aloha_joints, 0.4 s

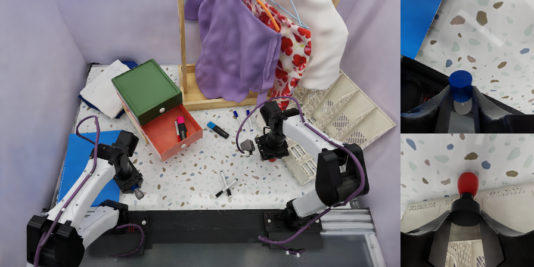R joints 15 88 57 -59 0 -86, 245 -271 71, -2 -1 -100, 98 19 -2, 39. L joints -16 57 38 -68 -5 -54, 113 255 82, 8 7 -99, 61 -80 -1, 26. Camera -157 31 973, 48 -1 -88, -1 -100 1
[-0.288, 0.999, 0.668, -1.182, -0.085, -0.934, 0.30, 0.268, 1.539, 0.986, -1.036, 0.002, -1.495, 0.45]

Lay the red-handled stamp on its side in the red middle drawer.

[-0.288, 0.999, 0.668, -1.182, -0.085, -0.934, 0.00, 0.267, 1.494, 1.213, -1.290, -0.004, -1.495, 0.00]
